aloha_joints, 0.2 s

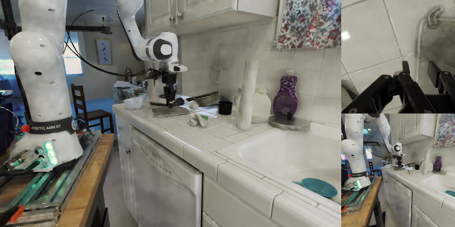R joints 17 13 18 -133 -7 145 34, 420 309 66, -2 0 -100, -14 99 1, 33. Camera 288 -620 284, 14 95 -27, 99 -15 -3
[0.305, 0.230, 0.317, -2.316, -0.115, 2.531, 0.592, 0.38]

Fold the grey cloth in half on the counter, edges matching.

[0.325, 0.267, 0.306, -2.289, -0.155, 2.549, 0.640, 0.39]
